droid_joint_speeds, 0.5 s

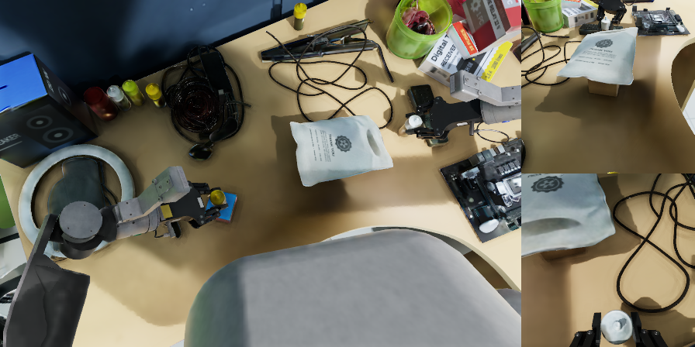R joints -4 75 -20 -78 36 -10 63, 361 -357 63, 24 68 -69, 94 -34 0, 30. L joints 18 47 8 -119 -10 18 -60, 282 94 94, 14 -79 -59, -99 -17 0, 29. Camera 110 44 832, 27 -6 -96, -22 -98 0

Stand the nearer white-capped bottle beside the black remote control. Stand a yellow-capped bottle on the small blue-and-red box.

[-0.01, 0.00, 0.00, 0.00, 0.00, 0.00, -0.03, 0.33, 0.00, 0.05, 0.04, 0.03, -0.06, -0.07, 0.06, 0.34]
